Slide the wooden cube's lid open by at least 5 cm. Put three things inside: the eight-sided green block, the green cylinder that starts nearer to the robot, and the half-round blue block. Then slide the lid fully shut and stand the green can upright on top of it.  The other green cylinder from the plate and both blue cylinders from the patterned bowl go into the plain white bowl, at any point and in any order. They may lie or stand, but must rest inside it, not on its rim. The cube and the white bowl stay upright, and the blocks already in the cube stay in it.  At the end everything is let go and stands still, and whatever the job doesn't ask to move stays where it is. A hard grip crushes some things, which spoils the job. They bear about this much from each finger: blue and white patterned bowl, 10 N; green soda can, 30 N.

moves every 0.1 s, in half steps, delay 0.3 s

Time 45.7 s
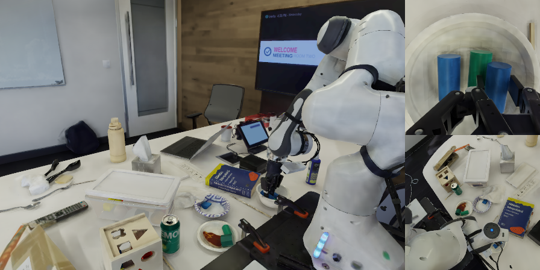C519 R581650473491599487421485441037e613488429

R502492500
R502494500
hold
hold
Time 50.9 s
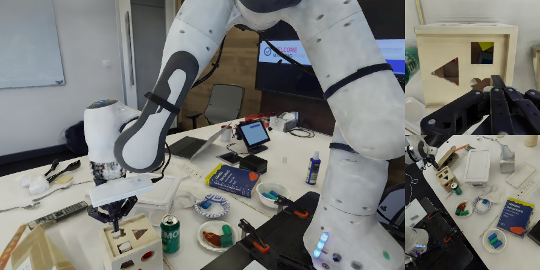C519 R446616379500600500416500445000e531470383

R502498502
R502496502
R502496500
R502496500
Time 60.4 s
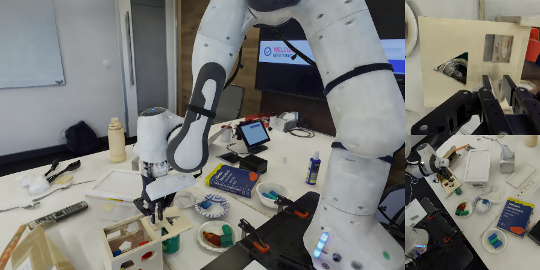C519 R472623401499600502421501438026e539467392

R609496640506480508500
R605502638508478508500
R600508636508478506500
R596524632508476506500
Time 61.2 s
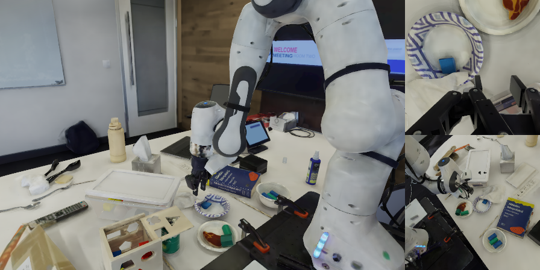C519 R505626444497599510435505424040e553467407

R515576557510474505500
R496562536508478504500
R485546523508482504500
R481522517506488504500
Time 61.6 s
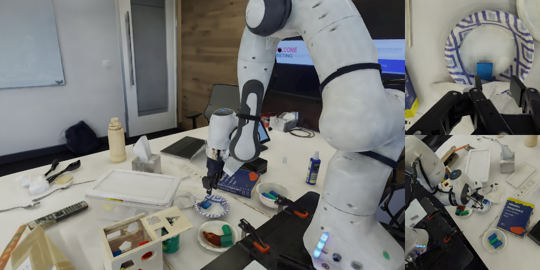C519 R516634457494599513443507418040e554474415

R483504517506492504500
R487492517504494504500
R489488517504496504500
R491486517504498504500
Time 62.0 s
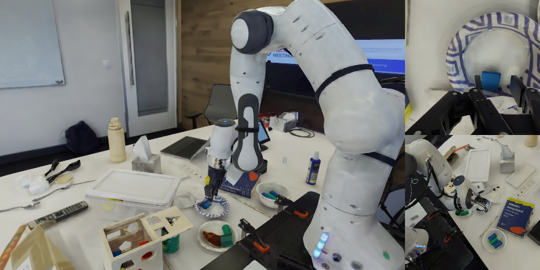C519 R517644459493599514450509414040e545483418

R493486514
R495488510
R496492506
R496494502
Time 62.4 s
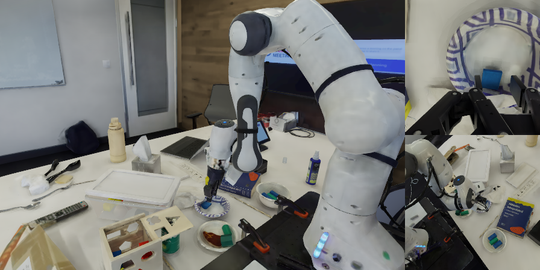C519 R516644461492599515451509414040e544484417

R498496500
R500496498
hold
hold
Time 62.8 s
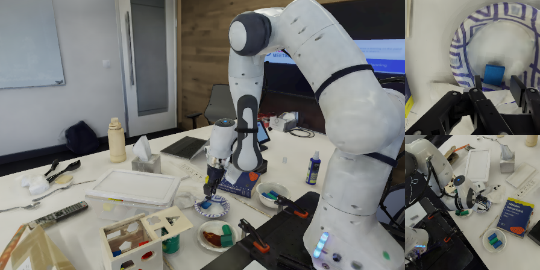C519 R516643462491598516451510413040e544484417

hold
hold
hold
hold
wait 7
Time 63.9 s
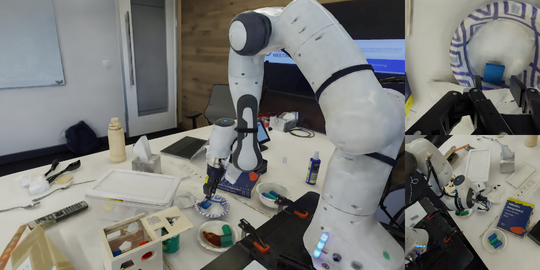C519 R516643462491598516451510413040e544484417

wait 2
R492514506492502502500
R485528511484504505500
R481540517480506507500
R480544531483506509500
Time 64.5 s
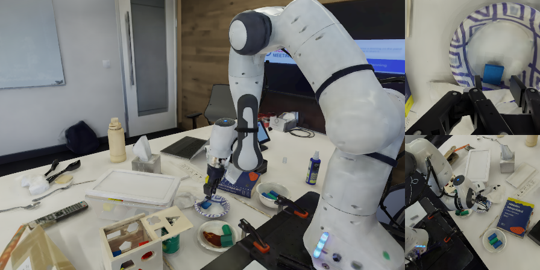C519 R516643461491598516451510413040e546483418

R482552531489504509500
R479560521492502506500
R477566511494500502500
R472566508
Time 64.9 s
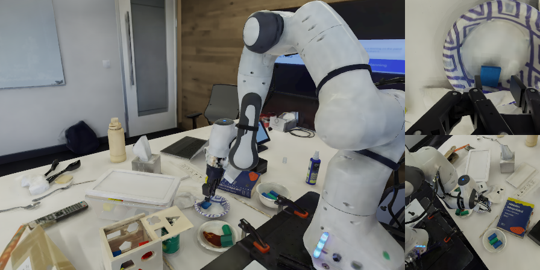C519 R515646462490599508449502414040e556485425

R475560510
R481552513
R488540507
R496530498
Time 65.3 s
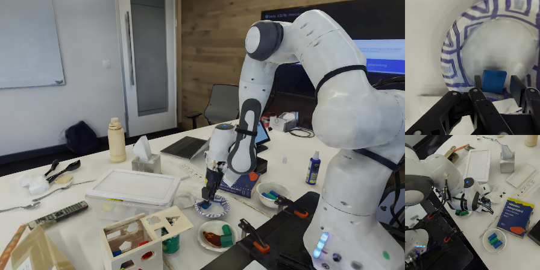C519 R514652463488599506449499414040e558491430

R496524498
R494518502
R490516503
R490516503
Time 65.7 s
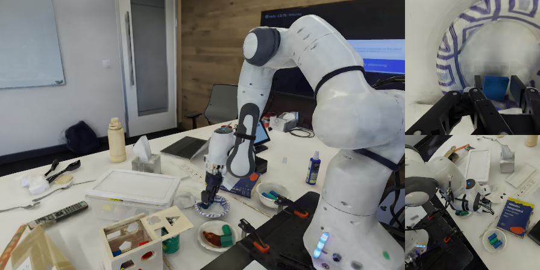C519 R514655462489599505449499414040e557494431

R490516505
R490516505
R490514505500502504460
R492512504500502502460
R494508504500502502463
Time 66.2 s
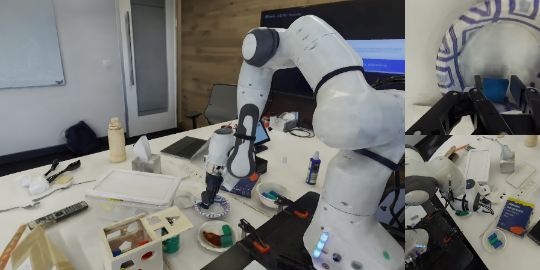C519 R514656462489599505449499414040e557495431

R496506502500502500471
R498506502500502500471
R498506502500502500471
R498506502
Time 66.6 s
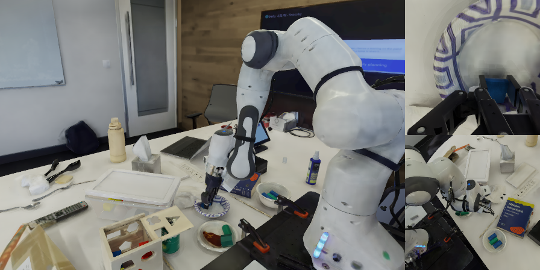C519 R513657462488599505449498414030e556496431

R498506500
R498506500
R498506500
R498506500
R500506500
R500506500
R500506500
R500506500
R500506500
R500506500
R500506500
R500486500
R502466498
R504426500506496496490
R504386498508494494490
R497344482515488487490
R494318462519482481490
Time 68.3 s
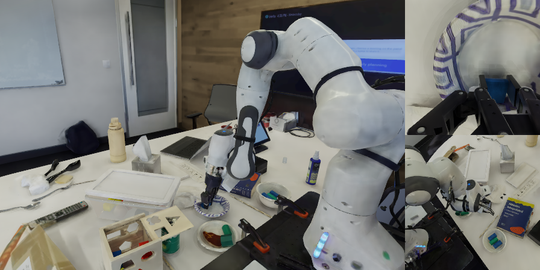C519 R513656463487599506449498414030e556494430

R473328421521480477490
R457346390521482475490
R444380365519484477490
R435406354517488479490e463408354
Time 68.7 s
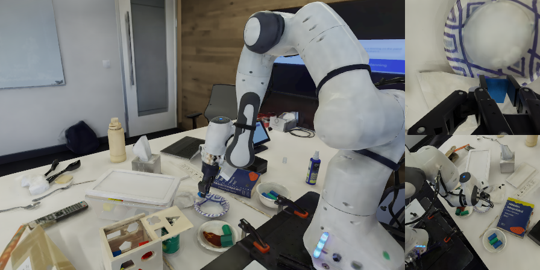C519 R508641464489599512455506411030e555483423

R435428356515490481490e470430372
R436440362515492483490
R434450366513492483490
R432454370513492483490
